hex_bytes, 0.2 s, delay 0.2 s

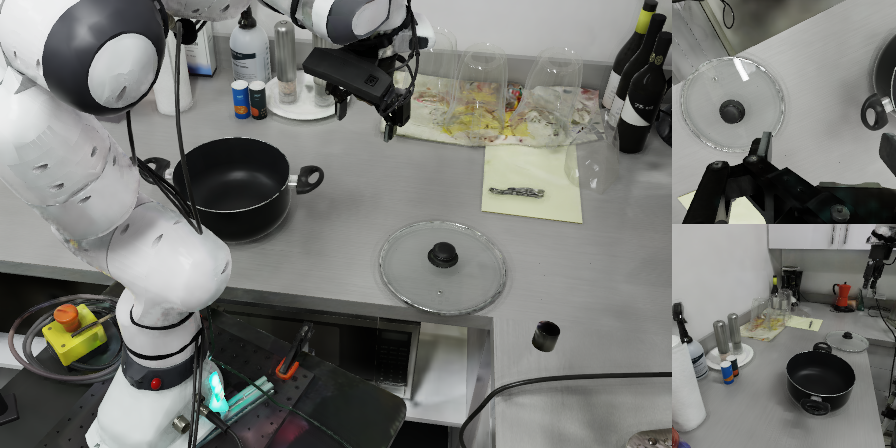R 47 688 946, -5 100 7, -83 -8 55, 87. Camera 1027, 0 69 72, 100 0 0

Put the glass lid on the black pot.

723681A2284381C7FF01B
